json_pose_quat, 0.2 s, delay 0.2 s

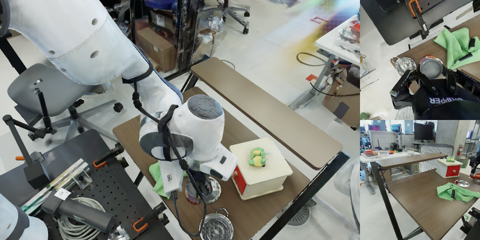R 465 -151 107, 0 -1 -100, 38 93 -1, 65. Camera 224 -409 806, 38 54 -75, 82 -57 0
{"arm": {"position": [0.465, -0.151, 0.107], "rotation": [0.000, -0.193, -0.981, 0.004], "gripper": 0.065}}

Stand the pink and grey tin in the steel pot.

{"arm": {"position": [0.464, -0.213, 0.106], "rotation": [-0.002, -0.183, -0.983, 0.003], "gripper": 0.025}}
